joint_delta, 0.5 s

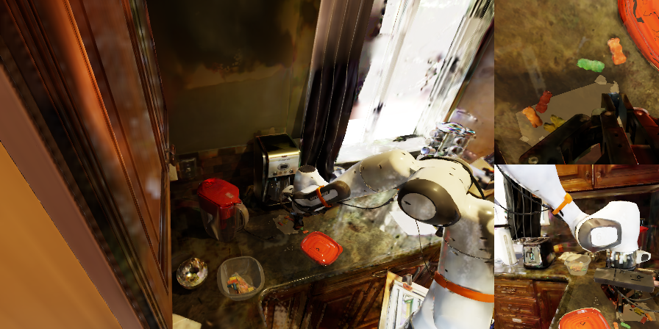R joints -7 14 -12 -125 4 141 -56, 532 -191 40, 1 0 -100, -53 84 0, 10. Camera 303 596 922, 45 -70 -56, -84 -54 0

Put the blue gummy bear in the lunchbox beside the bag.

R501495499493491501512490
